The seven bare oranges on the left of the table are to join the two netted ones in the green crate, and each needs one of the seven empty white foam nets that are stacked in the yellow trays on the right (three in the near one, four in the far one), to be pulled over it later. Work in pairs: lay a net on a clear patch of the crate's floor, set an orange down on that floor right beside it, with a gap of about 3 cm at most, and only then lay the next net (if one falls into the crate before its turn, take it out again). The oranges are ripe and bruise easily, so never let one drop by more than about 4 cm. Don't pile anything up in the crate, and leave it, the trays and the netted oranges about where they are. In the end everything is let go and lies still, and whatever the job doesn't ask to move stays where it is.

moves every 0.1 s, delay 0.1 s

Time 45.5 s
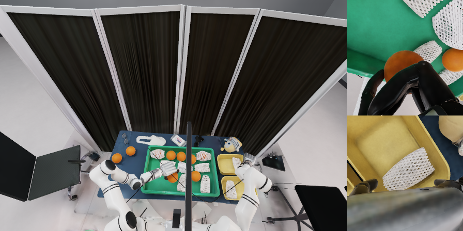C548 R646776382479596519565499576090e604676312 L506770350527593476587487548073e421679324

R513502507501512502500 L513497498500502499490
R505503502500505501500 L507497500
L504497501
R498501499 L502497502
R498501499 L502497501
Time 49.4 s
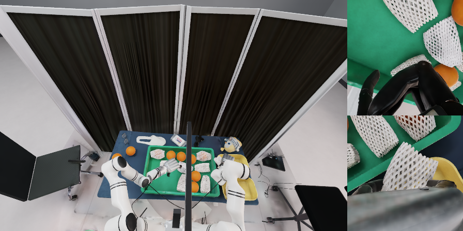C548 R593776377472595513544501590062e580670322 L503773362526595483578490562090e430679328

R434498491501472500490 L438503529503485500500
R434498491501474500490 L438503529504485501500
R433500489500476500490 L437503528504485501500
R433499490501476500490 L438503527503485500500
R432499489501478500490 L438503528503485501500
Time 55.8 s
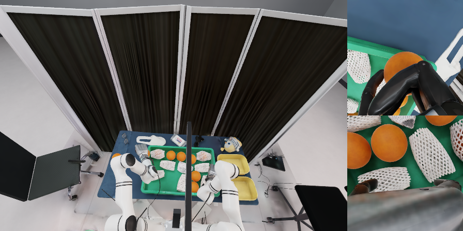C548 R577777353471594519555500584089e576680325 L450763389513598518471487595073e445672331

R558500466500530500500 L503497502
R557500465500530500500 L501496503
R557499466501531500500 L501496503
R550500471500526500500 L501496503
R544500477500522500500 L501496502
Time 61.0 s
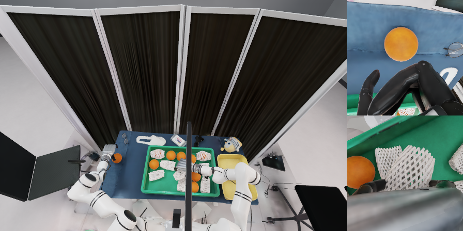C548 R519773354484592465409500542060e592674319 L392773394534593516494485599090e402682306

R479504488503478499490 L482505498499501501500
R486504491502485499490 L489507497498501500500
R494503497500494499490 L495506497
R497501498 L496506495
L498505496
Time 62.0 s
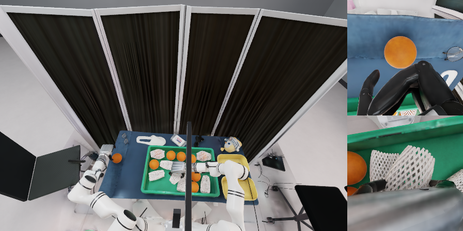C548 R513774351493593465402500520060e582676323 L387774394534593514496486599090e401685306

hold
hold
R495501499500495500490 L500508499
R490501497500490500490 L500516499
R480513492501481500490 L501530499
R473526488501475500490 L502538500
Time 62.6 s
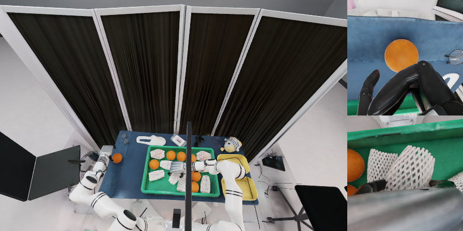C548 R509776351497593465400500508060e576681324 L386780394533593515495486599090e402690306

R478540486500479500490 L503535498
R486547489499486500490 L503525499
R495539492499494499490 L501514500501501500491
R498527493 L502510500501501500491
R500515498 L501505499500500501463
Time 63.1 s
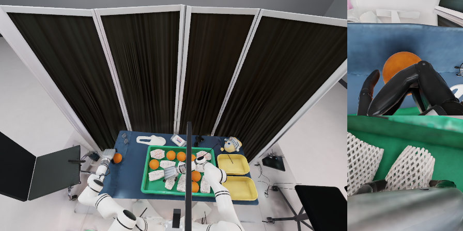C548 R501794348505594465401500486059e564701326 L387791394534593515495486599087e404702307

R501511498 L501501500500500500465
R501505498499499500527 L501499500500500499480
R501501499499499500527 L500499500500501500480
R501499499500500500520 L500494500500501501480
R501500499500500500506 L500490500
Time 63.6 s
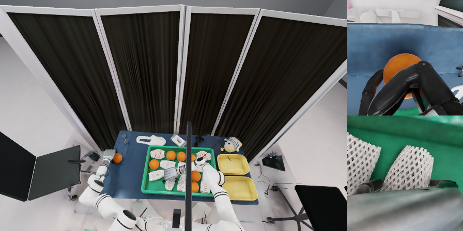C548 R502796348506593465401501486075e563704325 L387792393533593514496487599074e404701306

R500493501 L501478501
R500487501 L502468502501501499490
R503472502500502501500 L510456500502504499490
R507461503500504501500 L516449495502507500490
R522453508500511502517 L529453490502512500490
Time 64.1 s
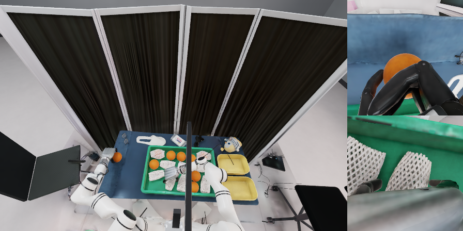C548 R503786347504593464401500488076e569694325 L392778390535593511501488599074e401688305

R535452511500517503517 L536461485502516501490
R551466514499523503509e562461486 L545477480501518500490
R559479514499527504500e568477479 L546486478501519500490
R567493513500529504500 L548493477501520500490
R565497514499530505500 L548495476501520500490
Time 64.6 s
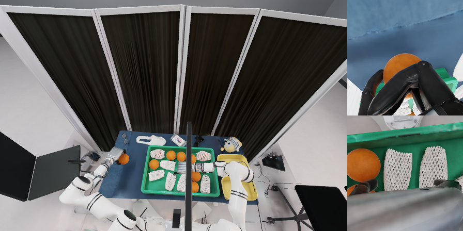C548 R528771351484593467404493527090e593676318 L413768378536593501532487594074e400674301

R565500512499530505500 L549496476501519499490
R565500512500529505500 L550497477501520499490
R565500511500530506500 L550496477501520500490
R565499511502529506500 L550496477500520500490
R564499511502529505500 L551496477500520499490
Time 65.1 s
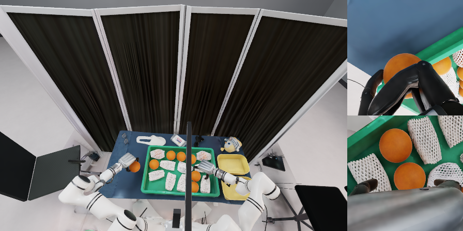C548 R562772356462591483431484570090e614677302 L438768364534593488563487577074e401672302

R564499511502529505500 L551497477501520499490
R563499511503529505500 L550497477500519499490
R564500510503528504500 L549498477500519499490
R554499509503524503500 L540500481500516499490
R547499508503521502500 L533503484500512499490
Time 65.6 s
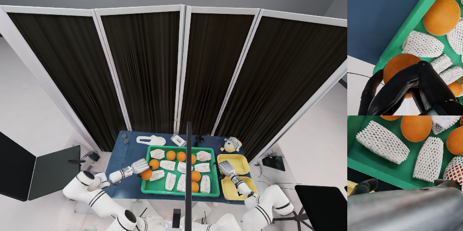C548 R593772361455589509473477593090e623681290 L460767352529593478584486553074e404671306

R530499505502514502500 L522503490500508499490
R519500503502509501500 L516502492499506499490
R508499502501504501500 L508500497500503500490
R503500500 L504499499
L502498500
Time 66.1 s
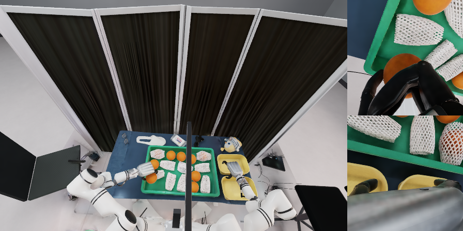C548 R602772362455588517487474596090e625683287 L466769349527593475588487546074e406672309

L502497501
L502497501
L502498501
hold
hold
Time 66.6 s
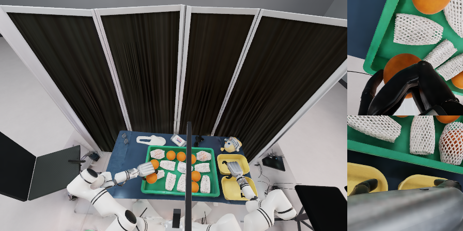C548 R602772362455588517487474596090e625683287 L467769349527593476588487546074e406673310

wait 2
L507501497500501499490
L514502494500503499490
L525517489500505500490
L531531486500506500490
L525540486498504499490
L513542493498502500490
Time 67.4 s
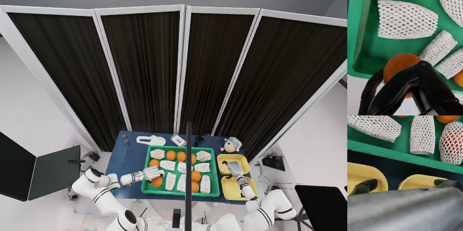C548 R602772362455588517487474596090e625683287 L478778344526593475591485538074e407681312

L504534497
L502524497
L501515497
L500510497
L500505498500500500517
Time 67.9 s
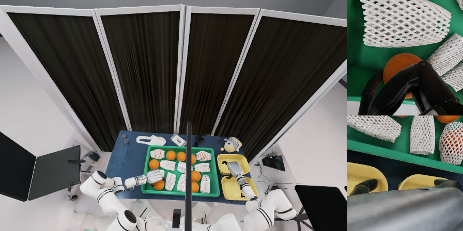C548 R602772362455588517487474596090e625683287 L479789344526593473591486538074e409691314

L499502498500500500517
L499495499500500500510
L498491499
L492479503500497501500
L487470505499493500500
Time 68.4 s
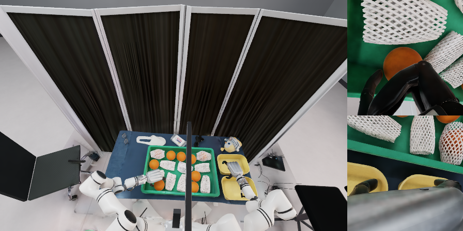C548 R602772362455588517487474596090e625683287 L479784344527592474590485540080e407688312

L470469515500483499513
L455473522500475498513
L446484525499469496507
L446493526500467496500
L446500525500467496500
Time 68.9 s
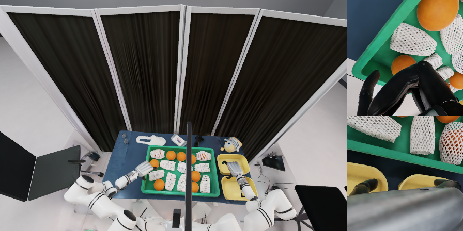C548 R602772362455588517487474596090e625683287 L460771356541591490564479574089e400680302

L448502525501468495500
L456504520501473496500
L465504515500477496500
L478503510500485497500
L486503505500491498500
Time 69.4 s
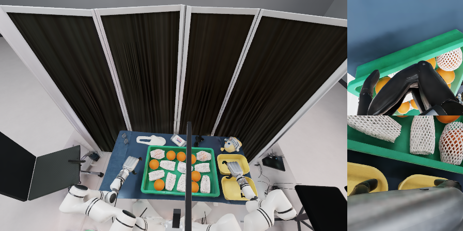C548 R602772362455588517487474596090e625683287 L439771368547587512524474593089e396685295

L494503501500496500500
L497503499
L500503498
L500503498
L500503497
L500503497
L500503498
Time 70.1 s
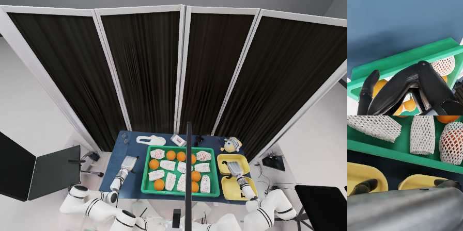C548 R602772362455588517487474596090e625683287 L438771369547587515520473594089e395686295

L500502498
L500502499
hold
hold
hold
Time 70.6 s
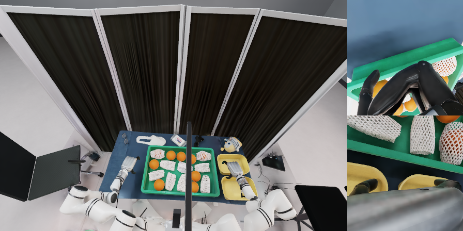C548 R602772362455588517487474596090e625683287 L438772369547587514521474594090e395687295

hold
hold
hold
hold
hold
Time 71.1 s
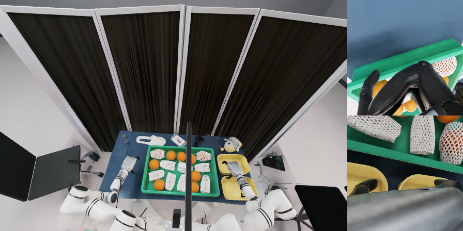C548 R602772362455588517487474596090e625683287 L438772369547587514521474594090e395687295

hold
hold
hold
hold
hold
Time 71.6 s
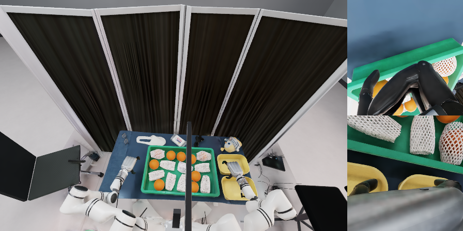C548 R602772362455588517487474596090e625683287 L438772369547587514521474594090e395687295

done
